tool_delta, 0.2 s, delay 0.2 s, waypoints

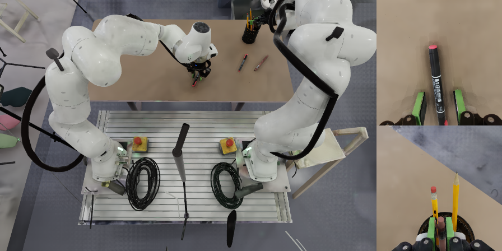R 370 833 952, -54 64 54, 71 1 70, 9. L 55 948 662, -1 100 0, 93 1 -38, 34. Camera 960, 0 93 36, 100 0 0

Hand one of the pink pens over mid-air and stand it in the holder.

R501501500499500499491 L500499500500500500501
